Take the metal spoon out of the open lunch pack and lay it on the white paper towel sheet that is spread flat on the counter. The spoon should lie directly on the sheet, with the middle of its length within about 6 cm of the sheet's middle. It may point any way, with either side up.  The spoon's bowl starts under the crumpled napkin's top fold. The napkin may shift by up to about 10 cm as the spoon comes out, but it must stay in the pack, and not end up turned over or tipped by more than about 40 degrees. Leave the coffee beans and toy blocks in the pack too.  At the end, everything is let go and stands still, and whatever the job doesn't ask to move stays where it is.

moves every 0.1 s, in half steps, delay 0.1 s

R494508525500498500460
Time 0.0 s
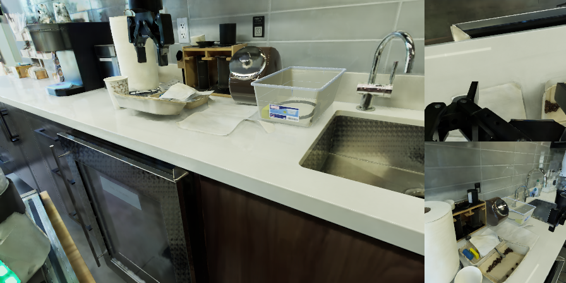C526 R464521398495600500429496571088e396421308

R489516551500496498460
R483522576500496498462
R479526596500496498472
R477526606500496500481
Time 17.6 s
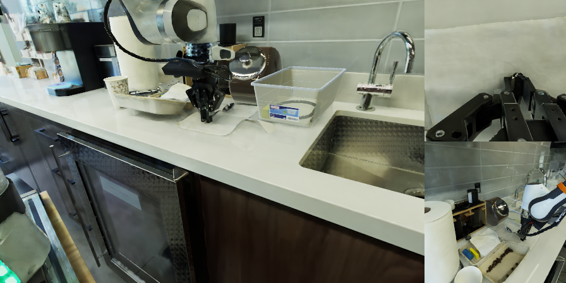C526 R493565424500600501420499560022e437430347

R498498500500500500522
R498498500500500500513
hold
hold
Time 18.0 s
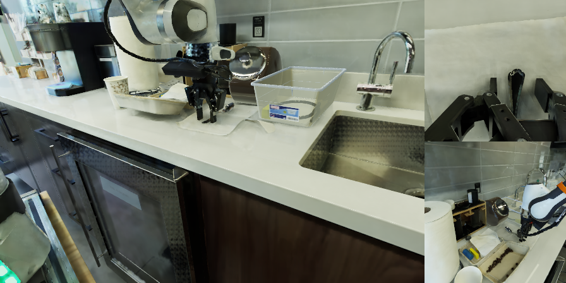C526 R493565424500600501420499560049e437430347

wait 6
R498474498
R499448496
R491414489
R483388479
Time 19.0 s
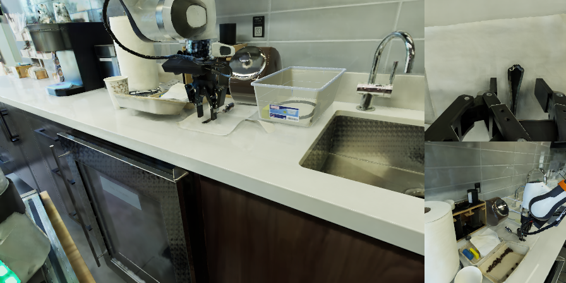C526 R494562424501600502420500560049e435429346

R476384472
R468390469
R469428475499500506500
R472466482499498508500
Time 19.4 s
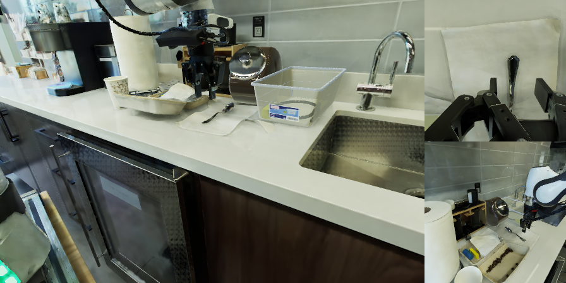C526 R494545422503600501421501561049e428425339

R476494487499498508500
R479510491499496508500
R481512493501496508500
R482510496501496508500
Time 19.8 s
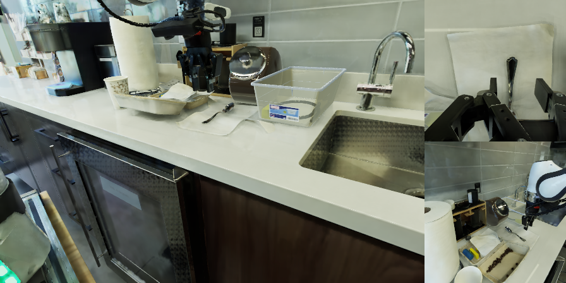C526 R492542420503600501421502561049e425423336

R486506496501496506500
R494502497
hold
hold
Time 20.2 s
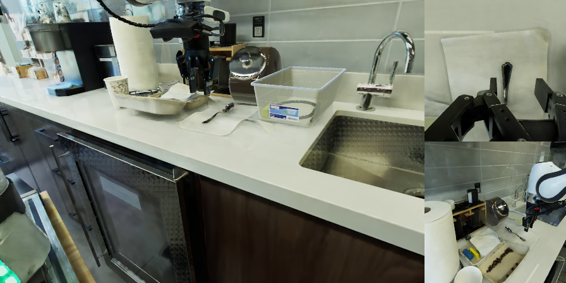C526 R490543420500600501420499560049e425423336

hold
hold
hold
hold
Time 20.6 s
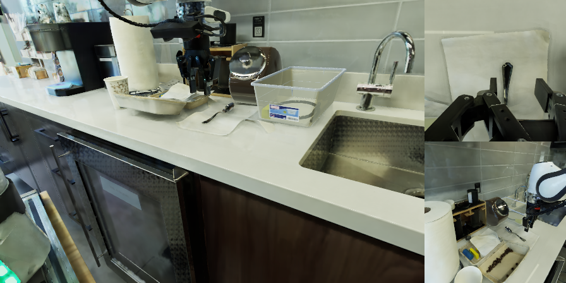C526 R490543420499600501420499560049e425423336

hold
hold
hold
hold
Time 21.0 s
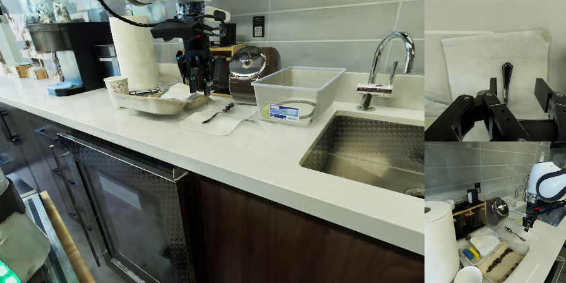C526 R490543420499600501420499560049e425423336

hold
hold
hold
hold
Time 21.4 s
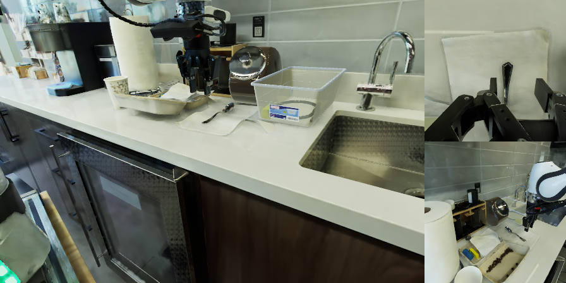C526 R490543420499600501420499560049e424423336

hold
hold
hold
hold
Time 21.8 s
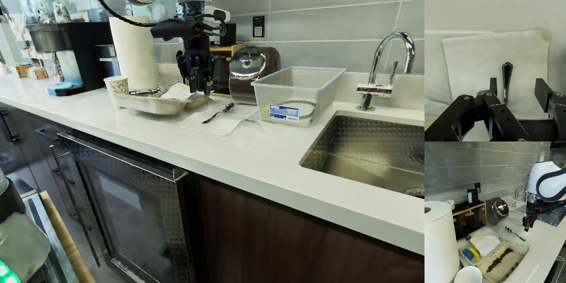C526 R490543420499600501420499560049e424423336

done
